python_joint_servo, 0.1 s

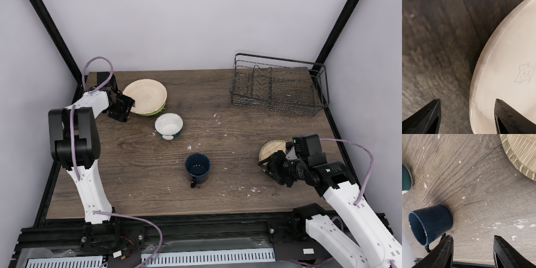R joints 13 40 32 -48 -22 56, 178 -201 124, 43 47 -77, -44 -64 -63, 34. L joints 4 119 85 -31 15 -62, 487 291 52, 43 -23 -87, 77 -41 49, 45. Camera -152 34 860, 54 -3 -84, -5 -100 1
right.servo_j([0.224, 0.701, 0.557, -0.840, -0.377, 0.969])
right.gripper.move(0.034)
left.servo_j([0.069, 2.074, 1.487, -0.541, 0.264, -1.084])
left.gripper.move(0.045)

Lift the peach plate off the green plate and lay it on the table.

right.servo_j([0.559, 0.936, 0.738, -0.860, -0.114, 1.266])
right.gripper.move(0.039)
left.servo_j([0.060, 2.095, 1.489, -0.511, 0.278, -1.100])
left.gripper.move(0.044)
